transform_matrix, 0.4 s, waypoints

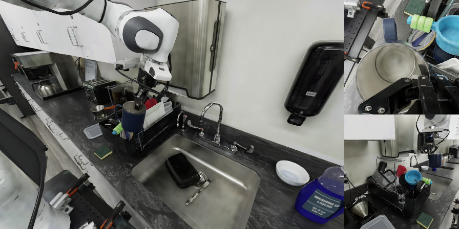R 435 -65 330, -19 37 -91, 92 38 -3, 6. Camera 67 -469 605, 72 46 -52, 53 -85 -3
matrix: -0.337 0.923 -0.187 0.435 0.846 0.384 0.370 -0.065 0.413 -0.033 -0.910 0.330; gripper: 0.006

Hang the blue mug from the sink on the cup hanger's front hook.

matrix: 0.074 0.996 0.040 0.486 0.864 -0.084 0.497 0.133 0.498 -0.002 -0.867 0.341; gripper: 0.000
